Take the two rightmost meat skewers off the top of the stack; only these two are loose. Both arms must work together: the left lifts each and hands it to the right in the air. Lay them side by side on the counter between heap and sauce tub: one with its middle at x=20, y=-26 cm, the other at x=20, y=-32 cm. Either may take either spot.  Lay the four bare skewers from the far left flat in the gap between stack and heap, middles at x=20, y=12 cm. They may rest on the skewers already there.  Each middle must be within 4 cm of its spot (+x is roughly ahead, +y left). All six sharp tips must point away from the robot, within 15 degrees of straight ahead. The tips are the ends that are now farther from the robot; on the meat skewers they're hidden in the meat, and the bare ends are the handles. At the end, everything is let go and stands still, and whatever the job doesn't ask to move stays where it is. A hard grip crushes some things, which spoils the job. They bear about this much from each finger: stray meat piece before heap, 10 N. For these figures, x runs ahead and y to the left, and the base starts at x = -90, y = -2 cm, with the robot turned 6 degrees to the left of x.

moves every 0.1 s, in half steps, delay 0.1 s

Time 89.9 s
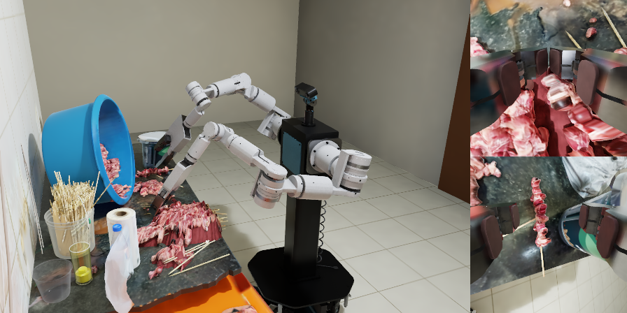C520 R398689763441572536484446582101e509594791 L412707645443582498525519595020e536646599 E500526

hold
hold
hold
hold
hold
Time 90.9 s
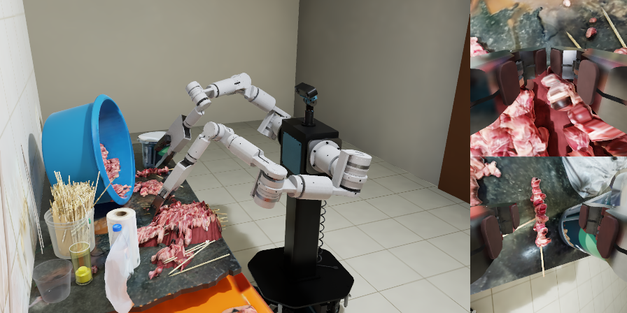C520 R398689763441572536484446582101e509594791 L412707645443582498525519595019e536646600 E500526

L496496501
L489490501
L482486503
L477482501
L478484504
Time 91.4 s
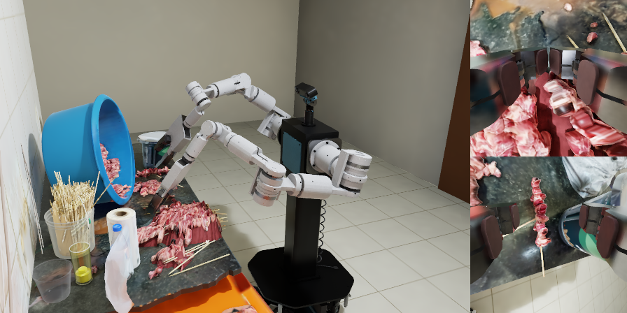C520 R398689763441572536484446582101e509594791 L409705645443582498525519595020e535644602 E500526

L489490503
L498496501
hold
hold
hold
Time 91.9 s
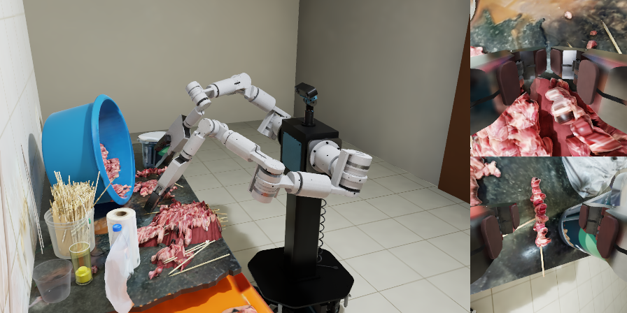C520 R398689764441572536484446582101e509594791 L408704645443582498525519595021e534643605 E500526

hold
hold
hold
hold
hold
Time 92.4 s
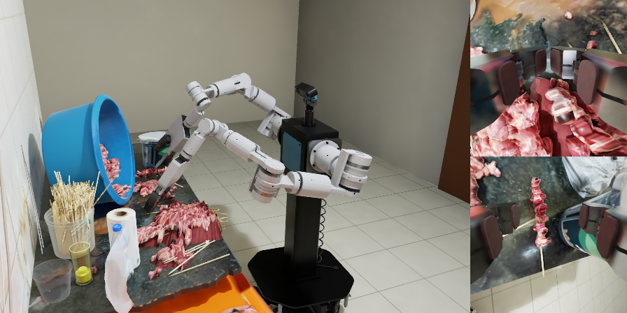C520 R398689764441572536484446582101e509594791 L408704645443582498525519595019e534643605 E500526

hold
hold
hold
hold
hold
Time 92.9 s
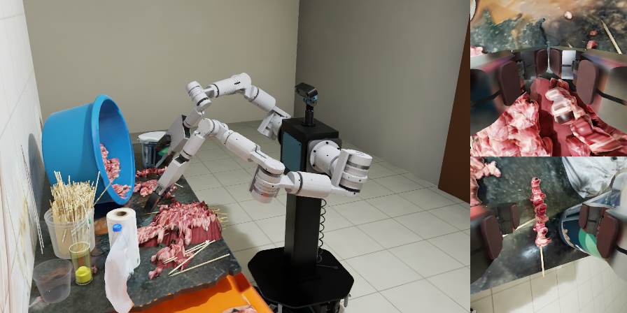C520 R398689764441572536484446582101e509594791 L408704645443582498525519595020e534643605 E500526

hold
hold
hold
hold
hold
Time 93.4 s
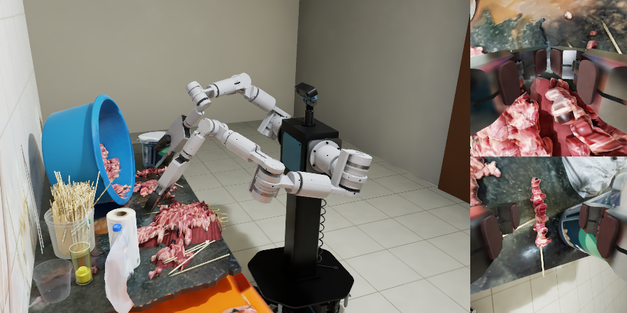C520 R398689764441572536484446582101e509594791 L408704645443582498525519595021e534643605 E500526

hold
hold
hold
hold
hold
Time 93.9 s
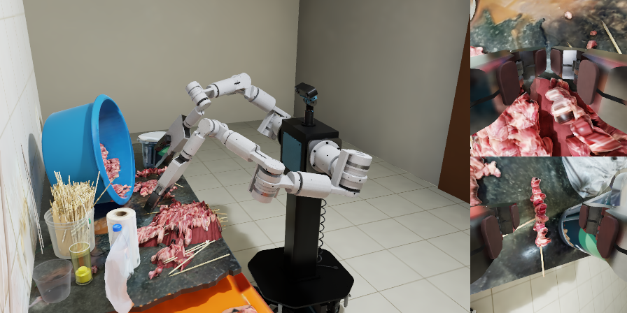C520 R398689764441572536484446582101e509594791 L408704645443582498525519595019e534643605 E500526

hold
hold
hold
hold
hold
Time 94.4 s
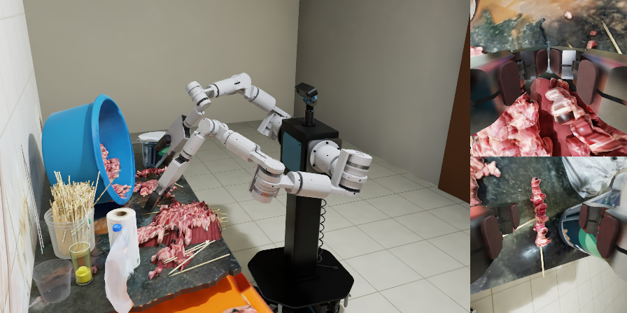C520 R398689764441572536484446582101e509594791 L408704645443582498525519595020e534643605 E500526

hold
hold
hold
hold
hold
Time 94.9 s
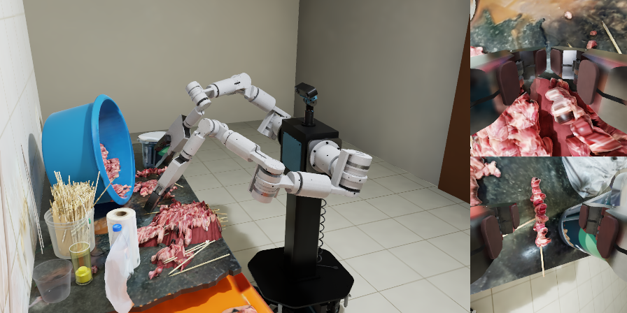C520 R398689764441572536484446582101e509594791 L408704645443582498525519595021e534643605 E500526

hold
hold
hold
hold
hold
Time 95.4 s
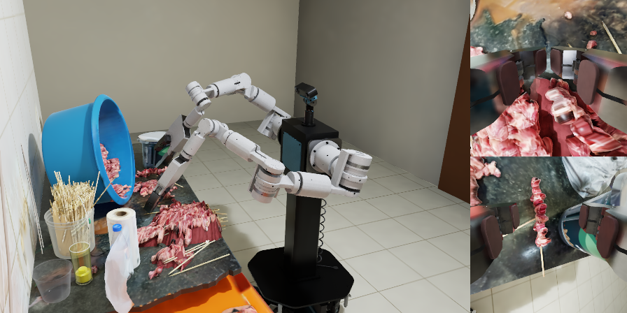C520 R398689764441572536484446582101e509594791 L408704645443582498525519595019e534643605 E500526

hold
hold
hold
hold
hold
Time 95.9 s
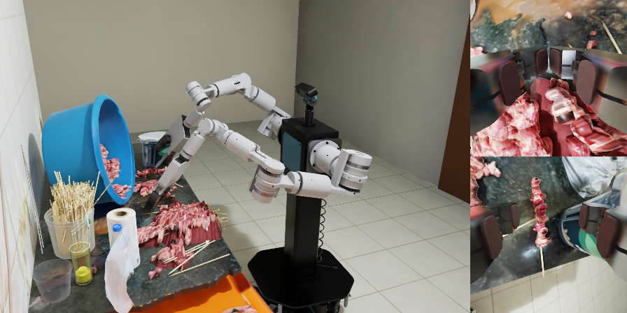C520 R398689764441572536484446582101e509594791 L408704645443582498525519595020e534643605 E500526

hold
hold
hold
hold
hold
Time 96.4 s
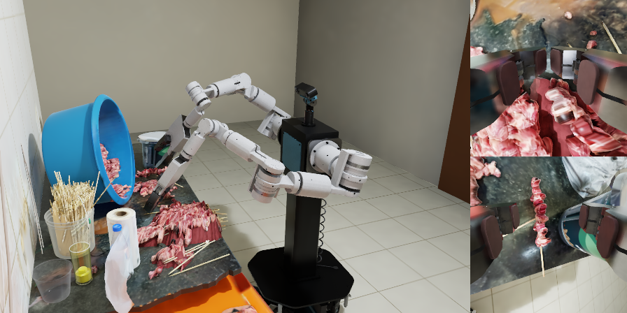C520 R398689764441572536484446582101e509594791 L408704645443582498525519595021e534643605 E500526

hold
hold
hold
hold
hold
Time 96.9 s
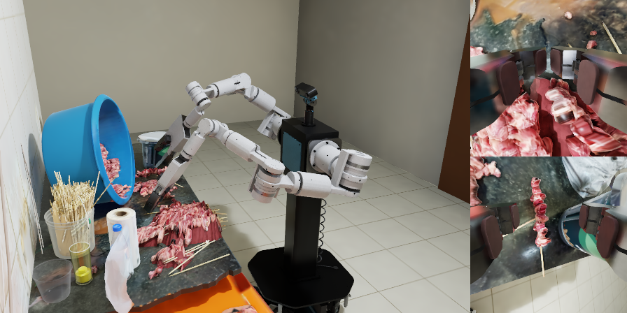C520 R398689764441572536484446582101e509594791 L408704645443582498525519595019e534643605 E500526

hold
hold
hold
hold
hold
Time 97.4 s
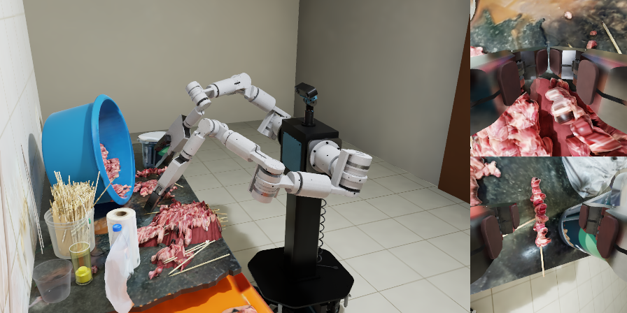C520 R398689764441572536484446582101e509594791 L408704645443582498525519595020e534643605 E500526

hold
hold
hold
hold
hold
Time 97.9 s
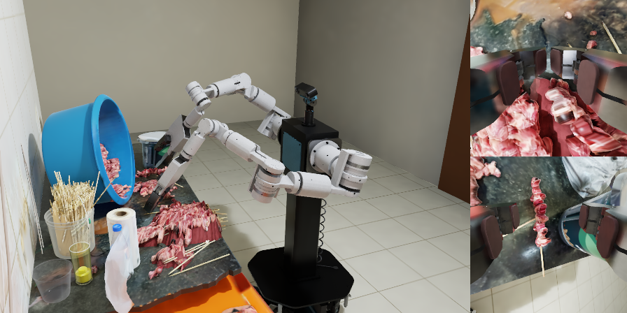C520 R398689764441572536484446582101e509594791 L408704645443582498525519595021e534643605 E500526

hold
hold
hold
hold
hold
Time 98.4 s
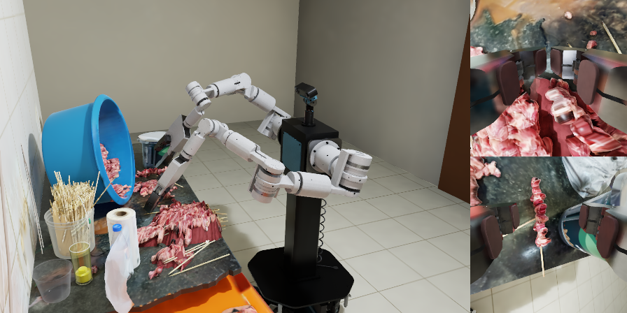C520 R398689764441572536484446582101e509594791 L408704645443582498525519595019e534643605 E500526

hold
hold
hold
hold
hold
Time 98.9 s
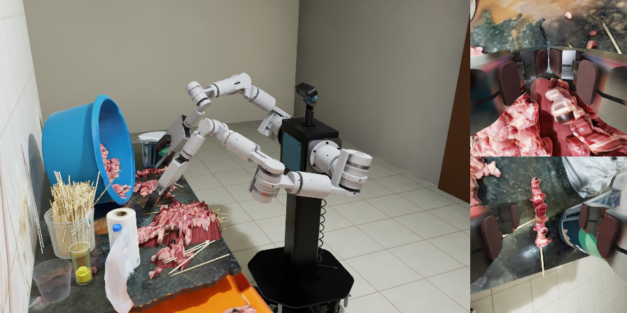C520 R398689764441572536484446582101e509594791 L408704645443582498525519595020e534643605 E500526

hold
hold
hold
hold
hold
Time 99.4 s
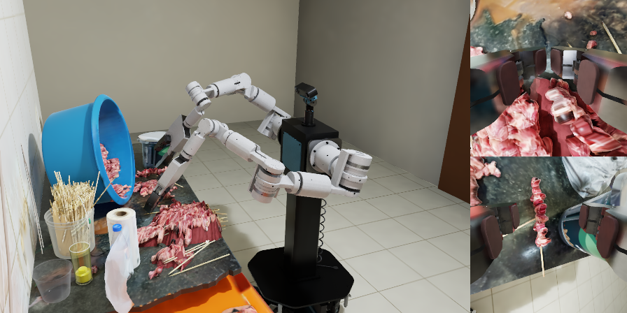C520 R398689764441572536484446582101e509594791 L408704645443582498525519595020e534643605 E500526

hold
hold
hold
hold
hold
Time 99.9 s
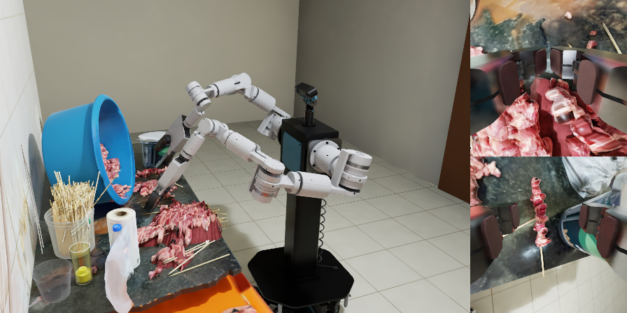C520 R398689764441572536484446582101e509594791 L408704645443582498525519595019e534643605 E500526

hold
hold
hold
hold
hold
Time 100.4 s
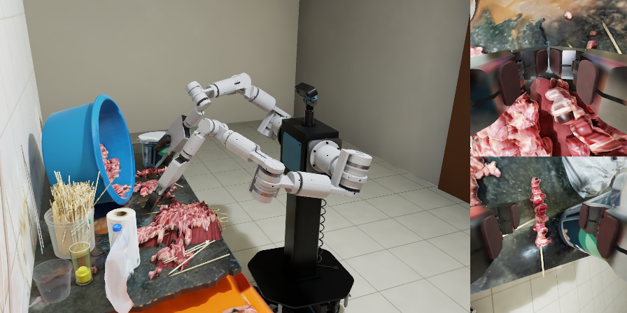C520 R398689764441572536484446582101e509594791 L408704645443582498525519595020e534643605 E500526

hold
hold
hold
hold
hold
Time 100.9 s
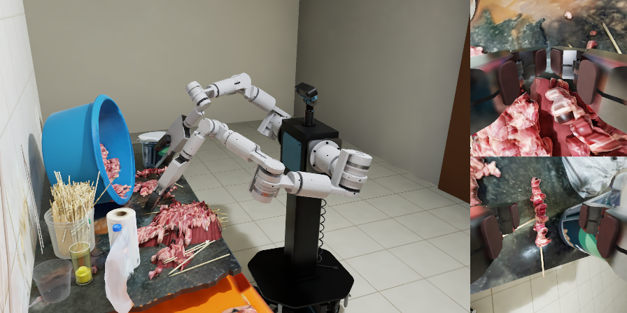C520 R398689764441572536484446582101e509594791 L408704645443582498525519595021e534643605 E500526

hold
hold
hold
hold
hold
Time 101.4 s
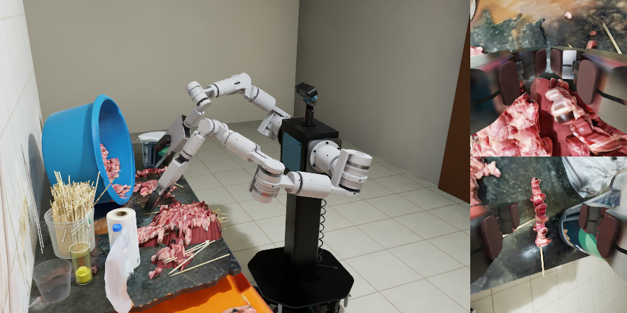C520 R398689764441572536484446582101e509594791 L408704645443582498525519595019e534643605 E500526

hold
hold
hold
hold
hold
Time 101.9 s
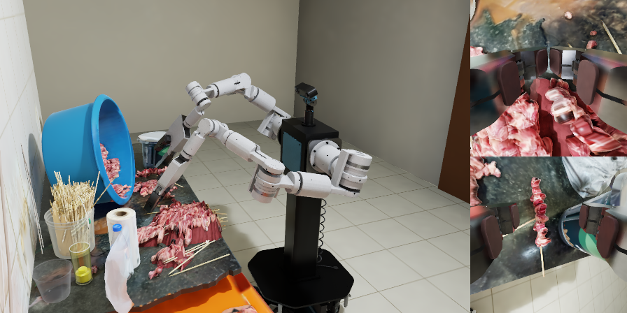C520 R398689764441572536484446582101e509594791 L408704645443582498525519595020e534643605 E500526

hold
hold
hold
hold
hold
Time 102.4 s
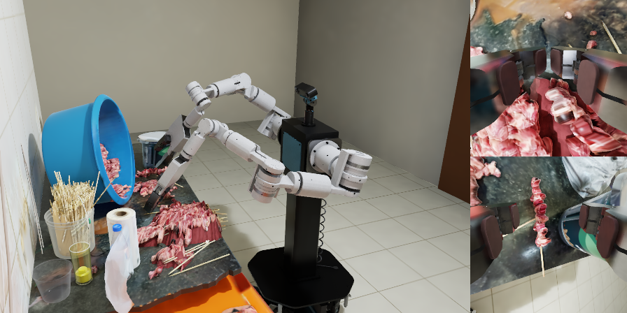C520 R398689764441572536484446582101e509594791 L408704645443582498525519595020e534643605 E500526

hold
hold
hold
hold
hold
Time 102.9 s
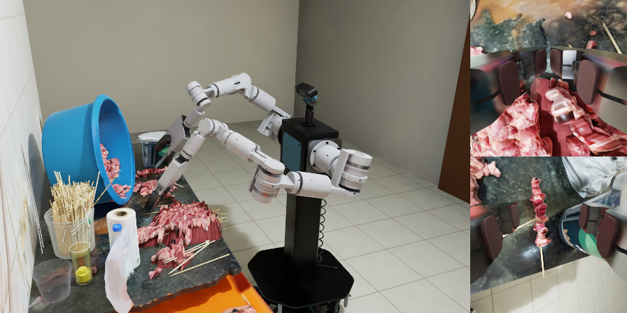C520 R398689764441572536484446582101e509594791 L408704645443582498525519595019e534643605 E500526

hold
hold
hold
hold
hold
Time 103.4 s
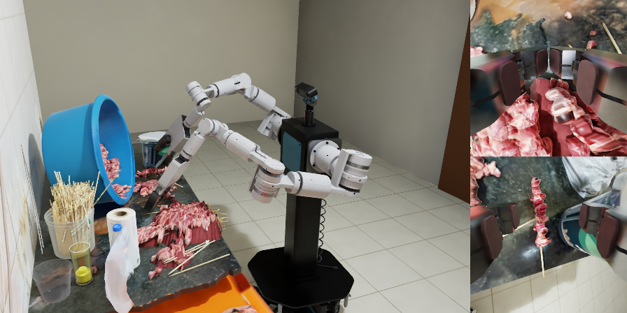C520 R398689764441572536484446582101e509594791 L408704645443582498525519595021e534643605 E500526

hold
hold
hold
hold
hold
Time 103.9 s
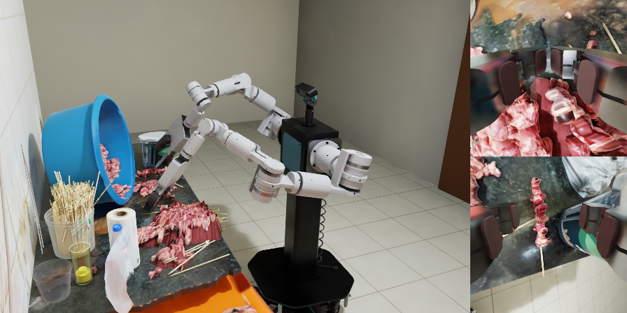C520 R398689764441572536484446582101e509594791 L408704645443582498525519595020e534643605 E500526

hold
hold
hold
hold
hold
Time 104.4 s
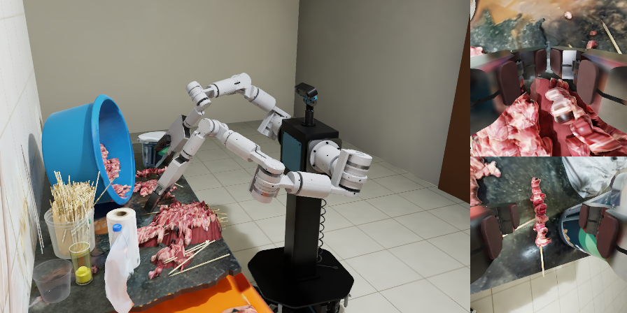C520 R398689764441572536484446582101e509594791 L408704645443582498525519595019e534643605 E500526

hold
hold
hold
hold
hold
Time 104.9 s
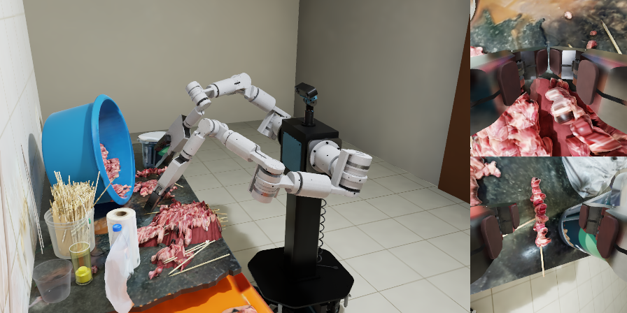C520 R398689764441572536484446582101e509594791 L408704645443582498525519595021e534643605 E500526

hold
hold
hold
hold
hold
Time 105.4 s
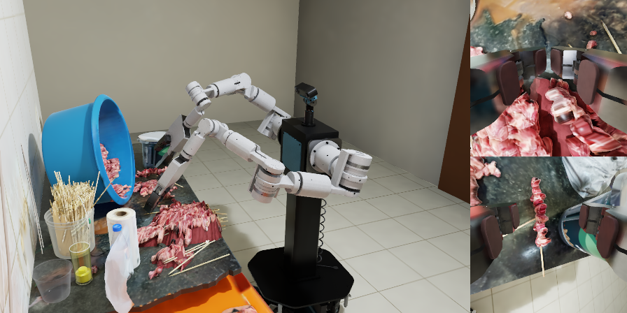C520 R398689764441572536484446582101e509594791 L408704645443582498525519595020e534643605 E500526

hold
hold
hold
hold
hold
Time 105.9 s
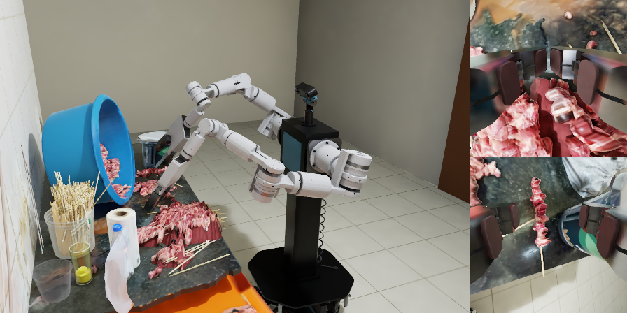C520 R398689764441572536484446582101e509594791 L408704645443582498525519595019e534643605 E500526

hold
hold
hold
hold
hold
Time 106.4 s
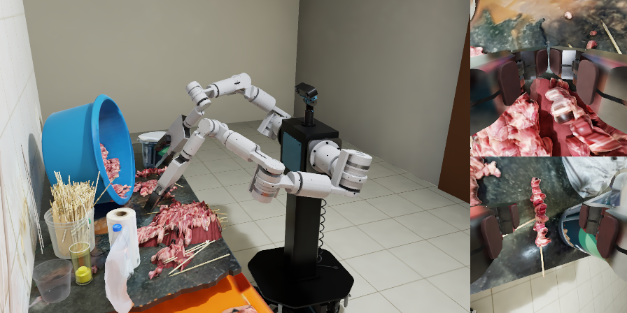C520 R398689764441572536484446582101e509594791 L408704645443582498525519595021e534643605 E500526

hold
hold
hold
hold
hold
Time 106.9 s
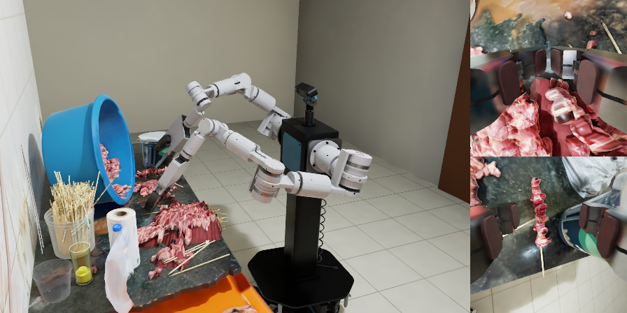C520 R398689764441572536484446582101e509594791 L408704645443582498525519595020e534643605 E500526

hold
hold
hold
hold
hold
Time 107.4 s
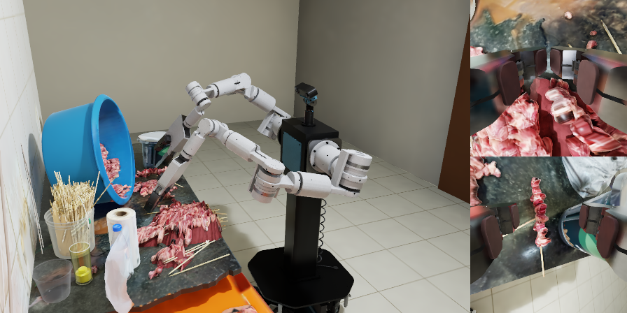C520 R398689764441572536484446582101e509594791 L408704645443582498525519595019e534643605 E500526

hold
hold
hold
hold
hold
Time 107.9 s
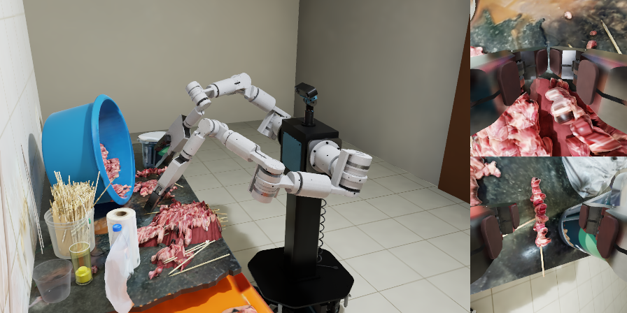C520 R398689764441572536484446582101e509594791 L408704645443582498525519595021e534643605 E500526

hold
hold
hold
hold
hold
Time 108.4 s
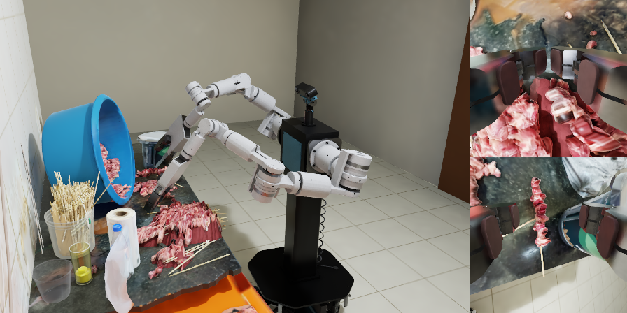C520 R398689764441572536484446582101e509594791 L408704645443582498525519595020e534643605 E500526

hold
hold
hold
hold
hold
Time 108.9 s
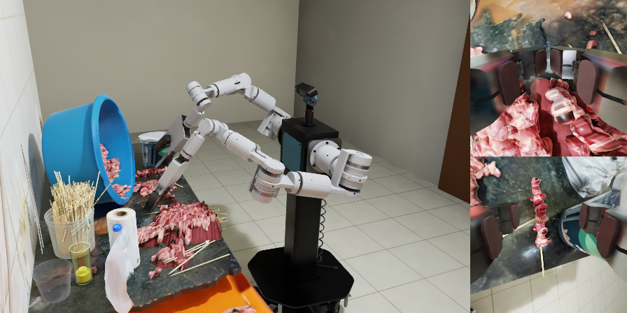C520 R398689764441572536484446582101e509594791 L408704645443582498525519595019e534643605 E500526

hold
hold
hold
hold
hold
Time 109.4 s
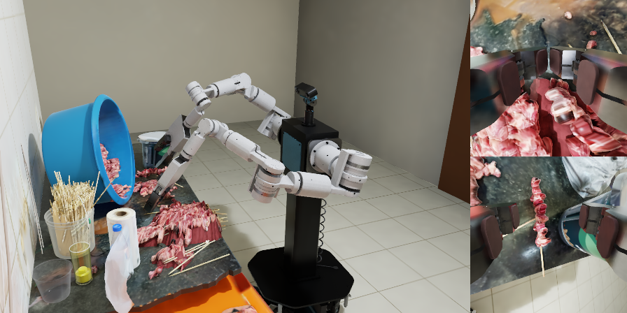C520 R398689764441572536484446582101e509594791 L408704645443582498525519595021e534643605 E500526

hold
hold
hold
hold
hold
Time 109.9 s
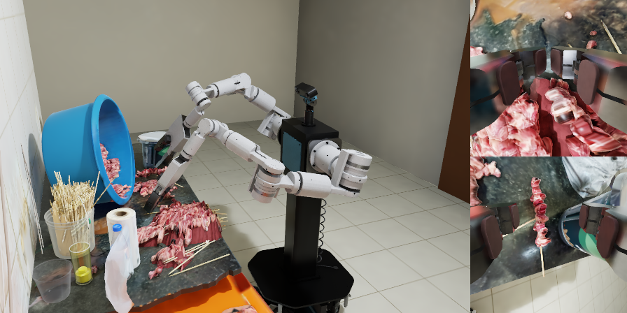C520 R398689764441572536484446582101e509594791 L408704645443582498525519595020e534643605 E500526

hold
hold
hold
hold
hold
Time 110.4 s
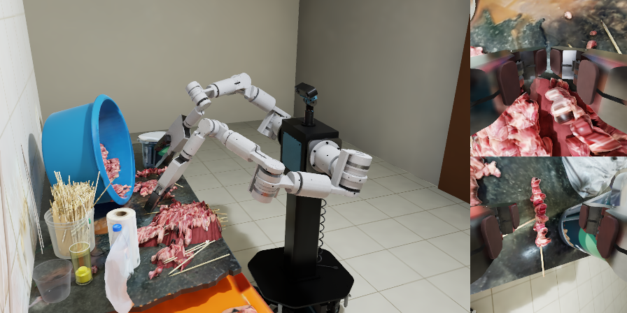C520 R398689764441572536484446582101e509594791 L408704645443582498525519595019e534643605 E500526

hold
hold
hold
hold
L501488502500500500510
